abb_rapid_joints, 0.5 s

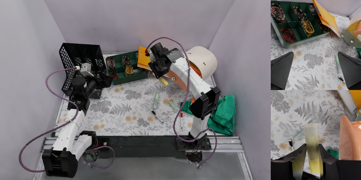R joints 32 107 114 -71 5 -3, 354 -99 227, 42 15 -90, 54 -83 11, 25. L joints -4 51 39 0 20 -27, 320 211 258, 90 -39 -18, -26 -83 49, 90. Camera -185 24 955, 52 2 -86, 0 -100 -2
T_ROB_R: MoveAbsJ [32.3,107.3,114.0,-71.0,4.7,-3.1], vmax, fine, tool0;
T_ROB_R: g_MoveTo 24.6;
T_ROB_L: MoveAbsJ [-4.1,51.5,39.4,0.5,19.8,-26.6], vmax, fine, tool0;
T_ROB_L: g_MoveTo 89.9;

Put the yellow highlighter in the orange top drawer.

T_ROB_R: MoveAbsJ [16.3,104.4,130.0,-80.3,-6.1,-29.4], vmax, fine, tool0;
T_ROB_R: g_MoveTo 0.0;
T_ROB_L: g_MoveTo 90.0;
